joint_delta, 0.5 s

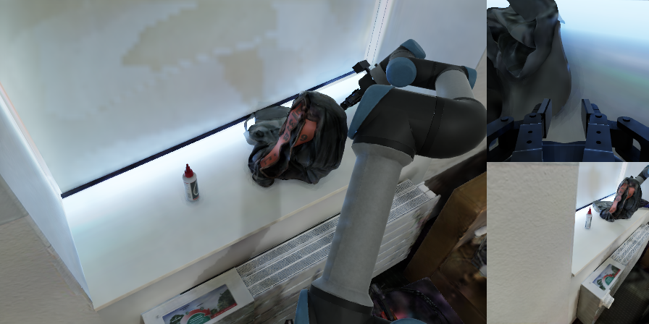R joints -224 -33 51 -92 -54 -77, 747 -337 91, 25 57 -78, 52 -76 -39, 30. Camera -83 330 933, 64 -24 -73, -37 -93 -1

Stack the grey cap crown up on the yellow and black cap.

R509566403591507411499
